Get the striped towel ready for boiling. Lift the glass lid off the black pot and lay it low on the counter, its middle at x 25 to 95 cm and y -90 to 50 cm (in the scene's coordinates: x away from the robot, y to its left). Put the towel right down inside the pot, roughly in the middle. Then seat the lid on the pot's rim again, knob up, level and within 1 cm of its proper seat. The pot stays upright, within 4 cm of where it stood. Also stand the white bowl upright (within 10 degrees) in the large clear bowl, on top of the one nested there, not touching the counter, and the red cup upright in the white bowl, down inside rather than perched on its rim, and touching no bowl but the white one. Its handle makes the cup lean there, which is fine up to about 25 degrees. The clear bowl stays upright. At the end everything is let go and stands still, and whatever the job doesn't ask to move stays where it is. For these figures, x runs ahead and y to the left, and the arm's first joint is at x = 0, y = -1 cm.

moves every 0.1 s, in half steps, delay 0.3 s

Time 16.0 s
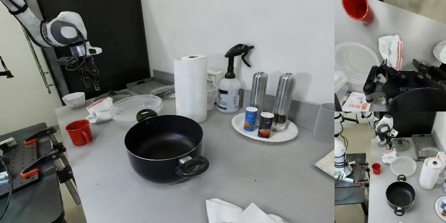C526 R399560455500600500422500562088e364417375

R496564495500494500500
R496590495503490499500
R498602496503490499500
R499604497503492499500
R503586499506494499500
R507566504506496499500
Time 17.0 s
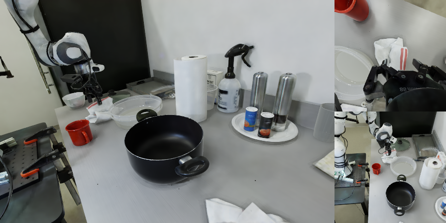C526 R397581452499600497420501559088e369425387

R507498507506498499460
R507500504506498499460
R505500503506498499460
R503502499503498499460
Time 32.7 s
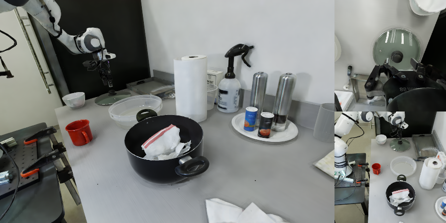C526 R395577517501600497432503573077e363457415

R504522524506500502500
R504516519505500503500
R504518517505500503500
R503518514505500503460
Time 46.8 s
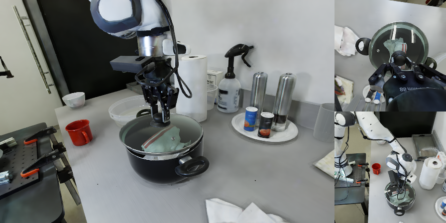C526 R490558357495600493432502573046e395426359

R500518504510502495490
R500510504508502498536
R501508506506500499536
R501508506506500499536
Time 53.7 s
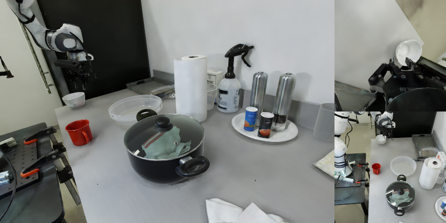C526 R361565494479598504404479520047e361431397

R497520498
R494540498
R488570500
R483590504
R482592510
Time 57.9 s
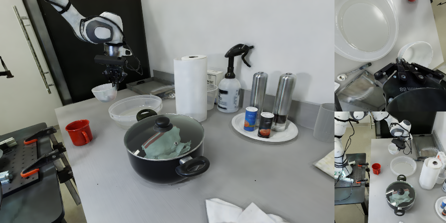C526 R431561459481598500402481499005e382428383

R656464424498482506494
R630494441498486506494
R607518455498490506494
R566534476498492506494
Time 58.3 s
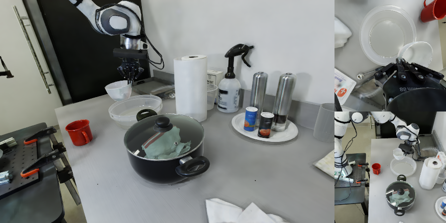C526 R456556445482598499402482491005e389431379

R534542491498492506494
R513522501498492506494
R507500507500494504494
R506482509
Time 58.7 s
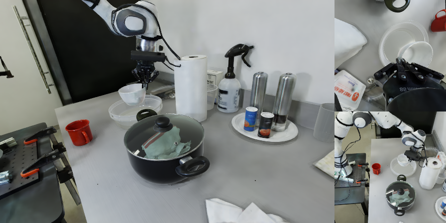C526 R469562438481598498402481489005e396436379

R505472508
R503470507
R501472503
R497474501
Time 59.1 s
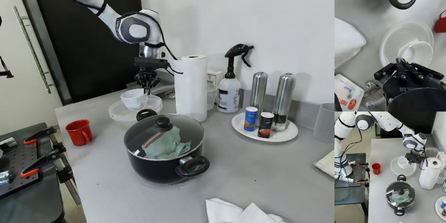C526 R470566438480598497403480489005e399440381

R494480498
R493484496
R494490494
R497494493
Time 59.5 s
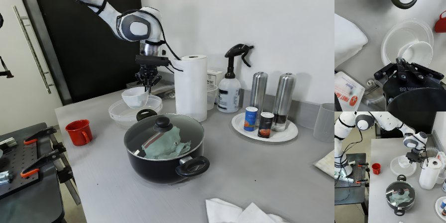C526 R470564440480598497403480487005e399439381

R496498495
R497500498
R496502500
R496502500
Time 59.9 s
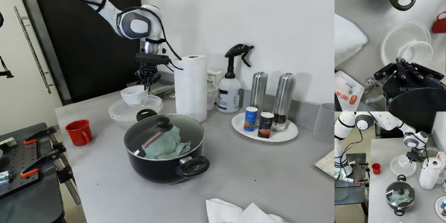C526 R470562439479598497403479487005e399439380

R497502498
R497502498
hold
hold
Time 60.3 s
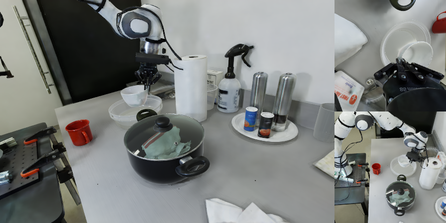C526 R470562439479598497403479487005e399439380

hold
hold
hold
hold
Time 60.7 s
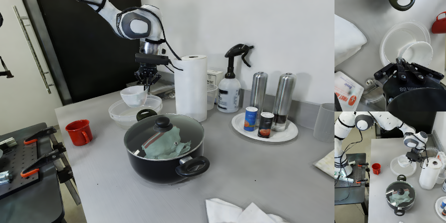C526 R469562439479598497403478487005e399439380

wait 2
R500522500
R497542498
R497564498
R497580498
R501578503
R503570507
R507548512
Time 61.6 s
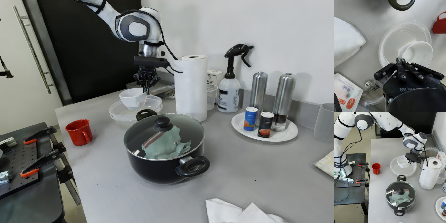C526 R468567437479598497403479487005e399440380

R509530513
R510516514
R510512514
R510512514503498499524
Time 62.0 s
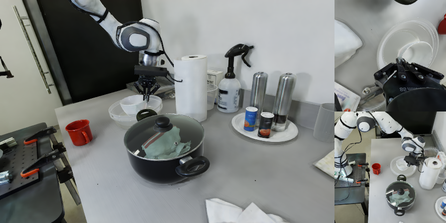C526 R467575436479598496403479487005e401442382

R510512511503500499524
R508512510502500501523
R505512508502500501514
R502514504501500503505
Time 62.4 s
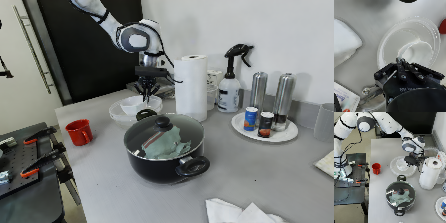C526 R468575437480598497403479487015e401443382

R499512502
R497506501
hold
R498496499
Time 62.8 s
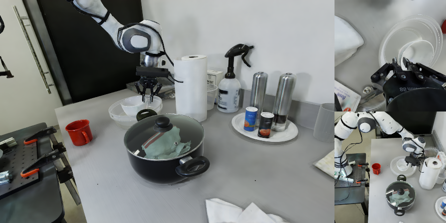C526 R469576438480598497403479486029e402444382

R499494497
R498496496
R498496496
R496496495
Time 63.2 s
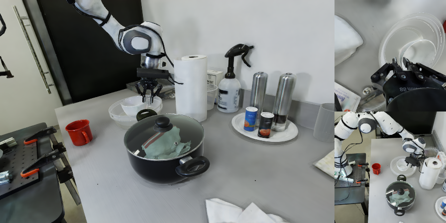C526 R469577439479598497403479486029e402445383

R496496495
R498496496
R498496496
R498496499
R498496499
R498496499
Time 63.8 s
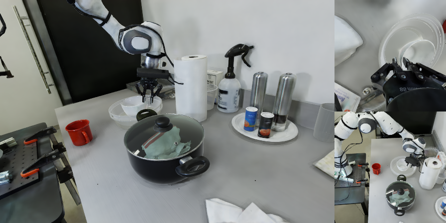C526 R469577438479598497403478487029e402444383

R503476499
R507456500
R510432499
R513414499
R499422487499500497500
R482436476
R443464452497500493500
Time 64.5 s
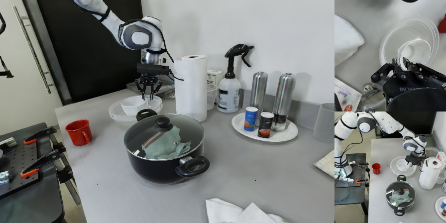C526 R470569439478598498403478486029e400442381

R407486426498500492500
R371500401499500487504
R346504385499500483500
R329502374500500478506
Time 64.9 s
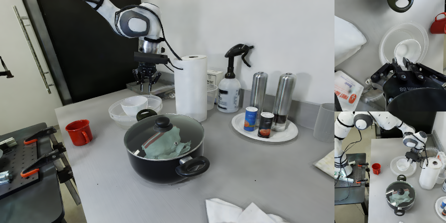C526 R466561436478598498403478486029e395434377

R322498370501500477500
R322494367500500474500
R323494368500500474500
R337492379501502477500
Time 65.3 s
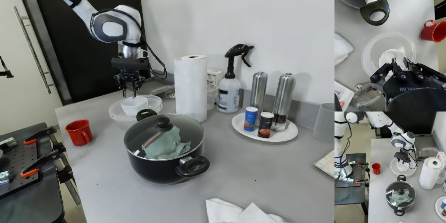C526 R445563422483599499402483486035e383422369

R353492392503502481500
R389488417504504483500
R418488438504504486500
R455486466504504486500
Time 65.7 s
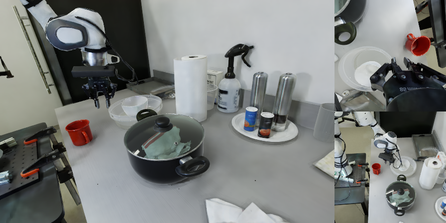C526 R421565404490599497402490485035e369413357

R480488487505504489500
R496490500504502491500
R502492504503502492500
R504494505503502492500
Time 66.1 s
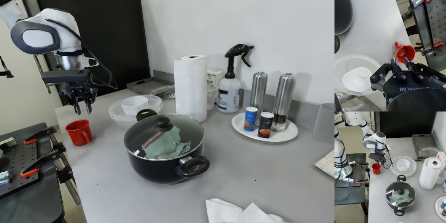C526 R410564396493600498401493485035e360410350

R504496505503502492500
R502496504502502494500
hold
hold
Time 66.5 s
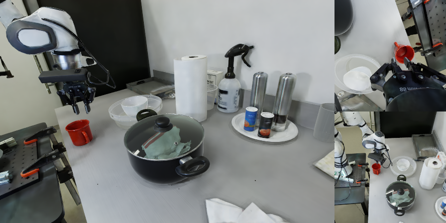C526 R411563396494600499401494485035e359410348

hold
hold
R503524499
R503546499
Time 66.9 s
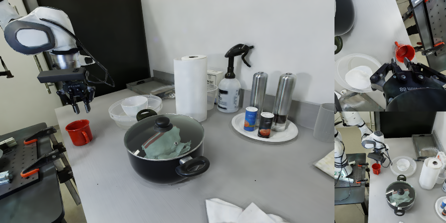C526 R411563397496600499401496486035e358409348

R502578501
R502604501
R502606501
R502602501
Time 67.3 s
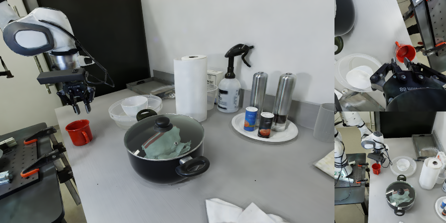C526 R411565397498600501401498486035e361410351

R504574505
R508550510
R509530513
R510520511
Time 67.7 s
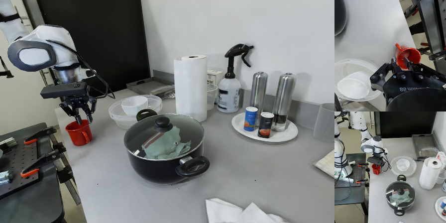C526 R410577395498600500401498488035e369413359

R508516510501496503464
R506516509501496503464
R506516506501498503466
R505514503499498502476
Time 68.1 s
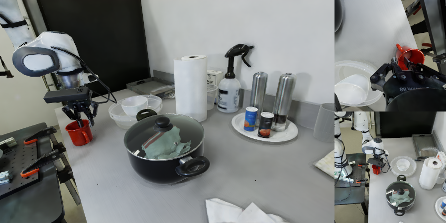C526 R410579396498600499401497488033e373416363

R504508500499498502486
R501504498500500500495
R498504496499500502495
R498504496499500502495
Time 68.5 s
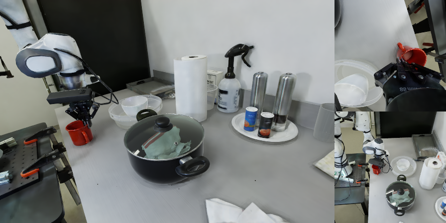C526 R411580397497600500401497486005e374416364

R498504496
R498504496
R498504496
R498504496
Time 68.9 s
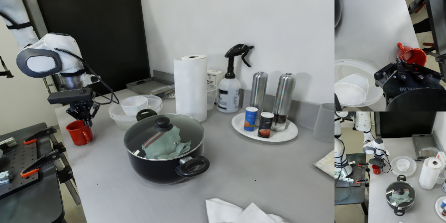C526 R411580397497600500401497486005e374416364

R498504496
R498504496
R498504496
R498484496
R499464497
R513430509498502499495
R528396520498504499495
R557368544494516494495
R578352567490528489495
R599352583484540485495
R610362587479550484495
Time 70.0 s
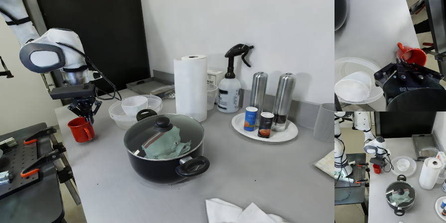C526 R416574400496600499401496487004e371414361

R620388591475556484495
R627410595472558484495
R635438601469554485495
R643460606470550488495
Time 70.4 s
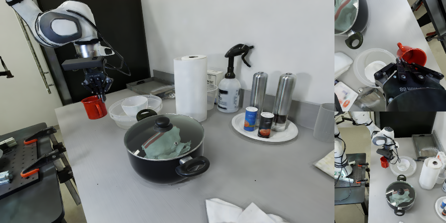C526 R434552415502600492401503510004e368413359

R634486598473540490495
R625500587477530492495
R593520559483520494495
R564528537485514493495
